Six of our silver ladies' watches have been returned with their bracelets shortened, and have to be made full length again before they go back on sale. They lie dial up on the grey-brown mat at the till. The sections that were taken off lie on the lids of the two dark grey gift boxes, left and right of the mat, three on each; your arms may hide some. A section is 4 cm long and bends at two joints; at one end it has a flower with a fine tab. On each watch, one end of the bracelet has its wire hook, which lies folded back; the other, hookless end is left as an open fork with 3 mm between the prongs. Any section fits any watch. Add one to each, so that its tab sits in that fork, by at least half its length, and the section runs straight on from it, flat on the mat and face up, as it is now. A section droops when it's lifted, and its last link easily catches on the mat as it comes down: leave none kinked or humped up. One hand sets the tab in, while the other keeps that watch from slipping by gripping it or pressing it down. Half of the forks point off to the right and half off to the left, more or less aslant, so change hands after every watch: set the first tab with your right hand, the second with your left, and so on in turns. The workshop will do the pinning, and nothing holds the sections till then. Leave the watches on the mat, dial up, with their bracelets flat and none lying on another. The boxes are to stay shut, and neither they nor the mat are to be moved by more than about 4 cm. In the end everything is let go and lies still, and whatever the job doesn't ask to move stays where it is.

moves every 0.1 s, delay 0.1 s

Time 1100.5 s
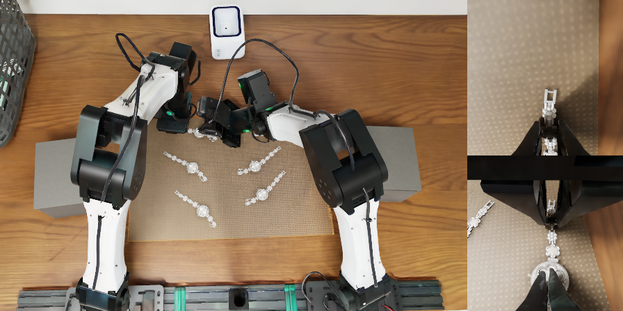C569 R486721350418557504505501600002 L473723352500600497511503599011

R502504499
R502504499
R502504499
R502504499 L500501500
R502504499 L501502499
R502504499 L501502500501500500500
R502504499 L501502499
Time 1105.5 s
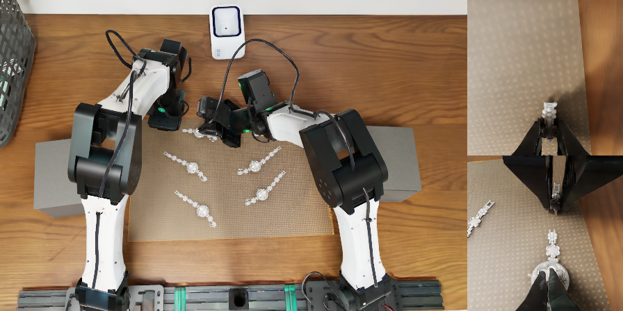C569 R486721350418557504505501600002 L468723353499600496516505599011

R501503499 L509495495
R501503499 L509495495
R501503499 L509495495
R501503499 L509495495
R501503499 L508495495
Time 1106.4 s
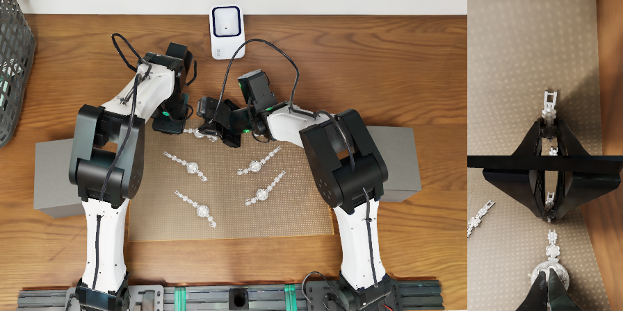C569 R486721350418557504505501600002 L470723352499600496515504599011

R501503499 L499498501
R501503499
R501503499
R501503499
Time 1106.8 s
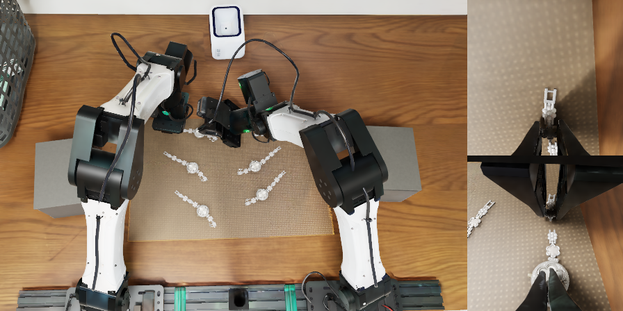C569 R486721350418557504505501600002 L470722352499600497515503599011

R501503499
R501503499
R501503499
R501503499 L503501500
R501503499 L506502499
R501503499 L506502499
R501503499 L506502500501500500500
R501503499 L505502500
R501503499 L504502499
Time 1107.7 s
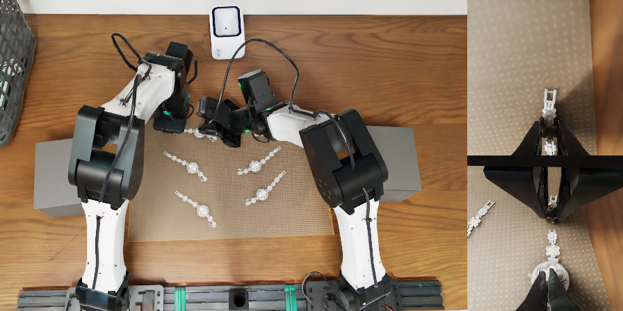C569 R486721350418557504505501600002 L471723352499600498515502599011

R501503499 L504501499
R501503499 L504501499
R501503499 L503501499
R501503499 L503501499
R501503499
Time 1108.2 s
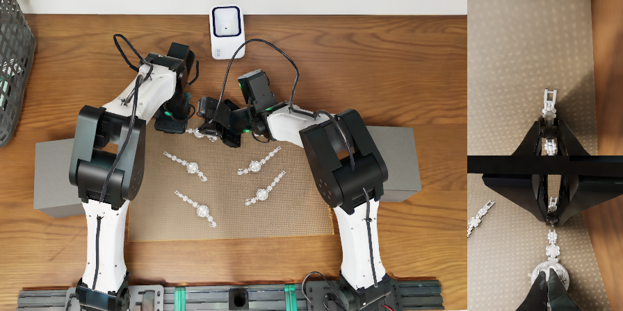C569 R486721350418557504505501600002 L472723352499600498515502599011

R501503499
R501503499
R501503499
R501503499
R501503499 L501502499
R501503499 L502503498
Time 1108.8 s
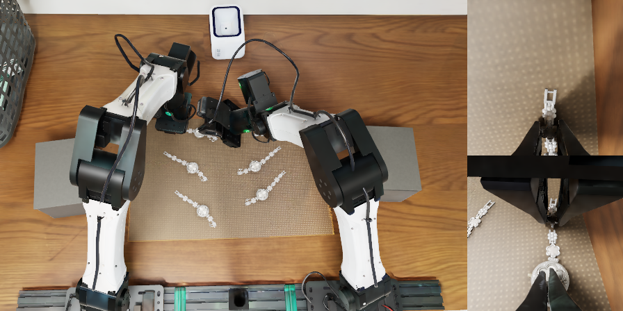C569 R486721350418557504505501600002 L472723352499600498515502599011

R501503499 L502503498
R501503499 L501502499
R501503499
R501503499
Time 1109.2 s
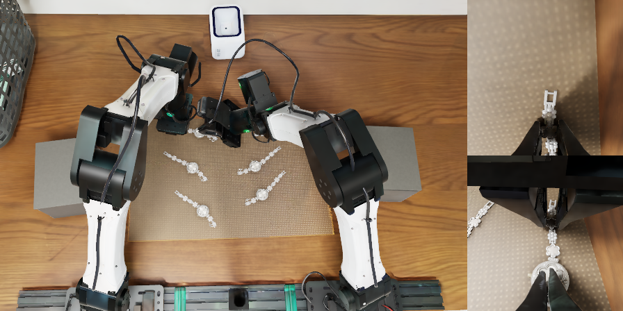C569 R486721350418557504505501600002 L473723352499600499515501599011

R501503499
R501503499
R501503499
R501503499
R501503499
R501503499
R501503499 L500501500500500500533
R501503499 L500500500500500500533
R499500499 L500498500500500500517
R498498499 L500496500
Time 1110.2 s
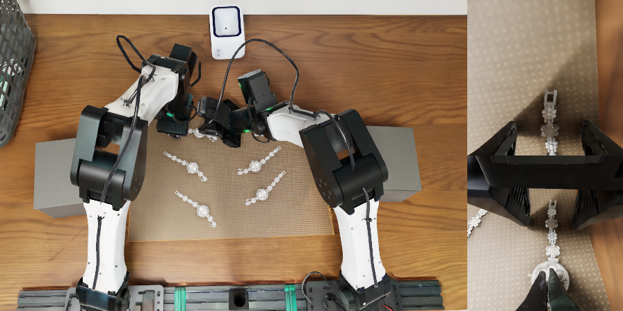C569 R486721350418557504505501600002 L473723352499600499515501599043

R496495500 L500493500
R494491500 L499490501
R491485501 L499484502
R488478502 L498478503
R489478504 L499478506
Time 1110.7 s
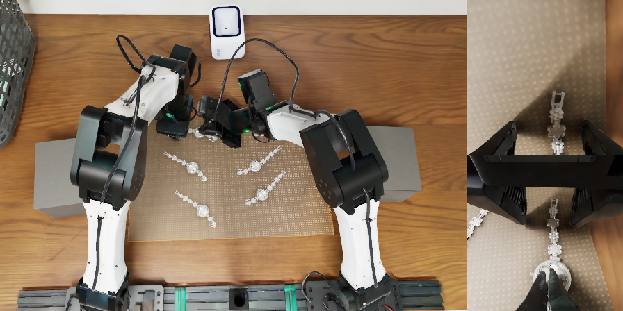C569 R486721349419558503505503600002 L472723350499600496515504599043

R489479505503500500500 L500480510504500499500
R489479505504500501500 L500483510504500499500
R489478505504500502500 L500486509504500499500
R489479505504500502500 L500487508503500499500
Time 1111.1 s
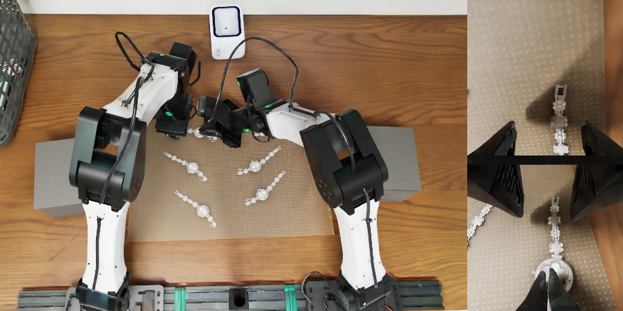C569 R486721349420560502506504600002 L472721350499600496515504599043

R489479505504500502500 L499487508503500499500
R490480505504500502500 L499489507503500499500
R491481505504499503500 L499493505
R493481505503499503500 L500497502
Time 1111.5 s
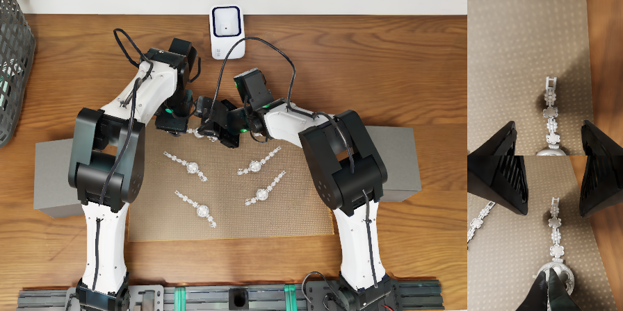C569 R485720349421562503507504600002 L473718352499600499515501599043

R495483505503499504500
R497487503502499503500
R498493501
R498497500
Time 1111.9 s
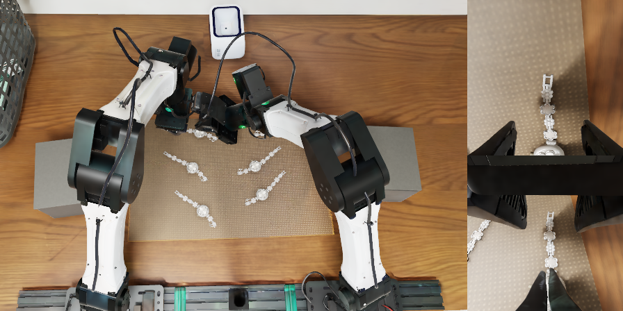C569 R484717350420560505507501600002 L473718352500600499515501599043

R499498499
hold
hold
hold
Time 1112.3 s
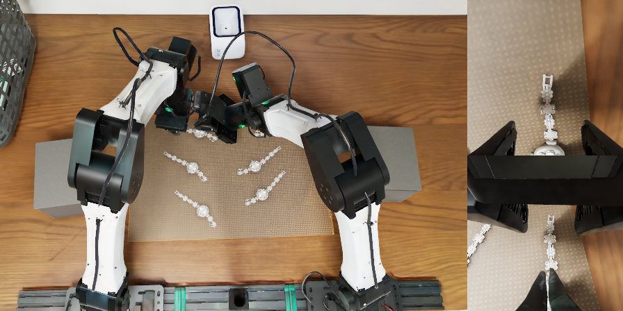C569 R484716350420560504506502600002 L473718352500600499516501599043

hold
hold
R505489500500504499500 L492490501
R509477500499508497500 L485479501
